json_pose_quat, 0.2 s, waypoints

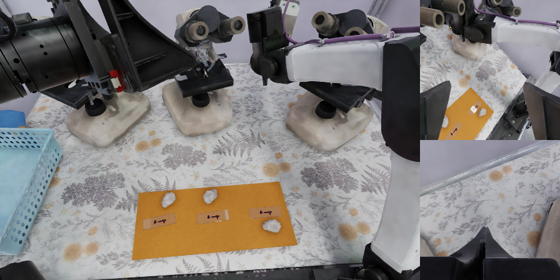R 540 -197 172, 87 -37 -33, -41 -91 -4, 0. L 217 42 398, 59 -80 -10, -67 -56 49, 87. Camera -47 -2 571, 61 -2 -79, -5 -100 -1
{"right": {"position": [0.540, -0.197, 0.172], "rotation": [0.103, 0.794, -0.182, 0.571], "gripper": 0.000}, "left": {"position": [0.217, 0.042, 0.398], "rotation": [0.444, 0.725, -0.155, 0.503], "gripper": 0.087}}

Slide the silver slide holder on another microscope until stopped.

{"right": {"position": [0.547, -0.159, 0.173], "rotation": [-0.088, 0.783, -0.253, 0.562]}}
